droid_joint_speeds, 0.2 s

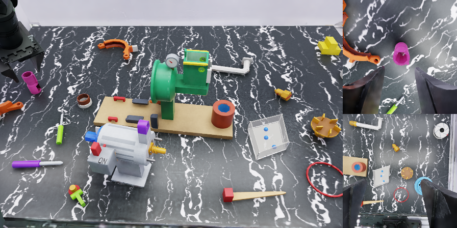R joints 6 70 93 -66 2 5, 289 -276 336, 74 3 -67, 3 -100 0, 91. L joints 9 105 79 -41 -19 -36, 388 399 84, 32 37 -87, 74 -67 -1, 51. Camera -104 -8 483, 67 5 -74, 6 -100 -2

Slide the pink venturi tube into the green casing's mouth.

[0.00, 0.00, 0.00, 0.00, 0.00, 0.00, 0.00, 0.04, 0.07, 0.00, 0.10, 0.01, 0.04, 0.44]
